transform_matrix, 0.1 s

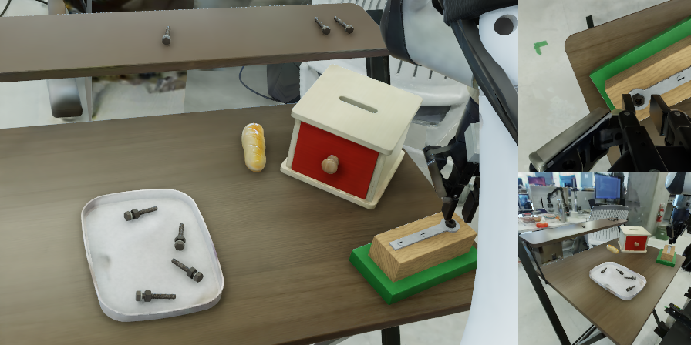R 545 -245 86, -1 0 -100, 14 99 0, 24. Camera -97 213 690, 74 -22 -63, -17 -98 15
matrix: -0.990 0.143 -0.014 0.545 0.143 0.990 -0.003 -0.245 0.014 -0.005 -1.000 0.086; gripper: 0.024

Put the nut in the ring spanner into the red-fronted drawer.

matrix: -0.991 0.137 -0.002 0.555 0.137 0.991 -0.005 -0.245 0.001 -0.005 -1.000 0.084; gripper: 0.023
